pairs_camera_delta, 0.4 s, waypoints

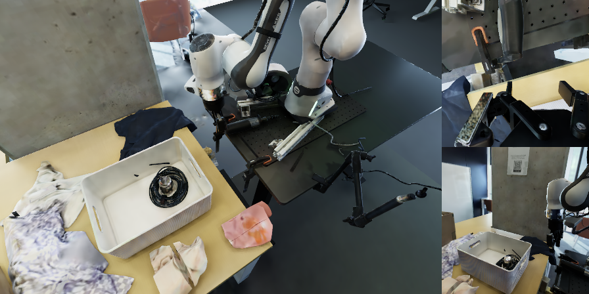R -7 -87 876, 12 54 83, 29 78 -55, 74. Camera 868, 0 -60 -80

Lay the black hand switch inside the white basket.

position x=+75 y=-55 z=+41 rotation rx=-1.3 ry=-0.3 rz=+0.8 grip=-1
